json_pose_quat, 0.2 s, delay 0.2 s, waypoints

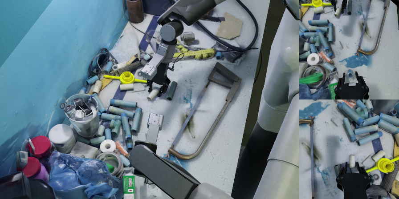R 440 -53 19, 9 37 -93, 97 -24 0, 36. L 346 283 39, 4 -28 -96, -99 -14 0, 43. Camera 193 732 1090, 19 -56 -81, -95 -32 0
{"right": {"position": [0.440, -0.053, 0.019], "rotation": [0.117, -0.774, -0.604, -0.153], "gripper": 0.036}, "left": {"position": [0.346, 0.283, 0.039], "rotation": [0.095, 0.747, -0.649, 0.109], "gripper": 0.043}}

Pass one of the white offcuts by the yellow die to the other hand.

{"right": {"position": [0.440, -0.054, 0.017], "rotation": [0.117, -0.774, -0.603, -0.153], "gripper": 0.012}, "left": {"position": [0.347, 0.282, 0.039], "rotation": [0.096, 0.747, -0.649, 0.108], "gripper": 0.044}}
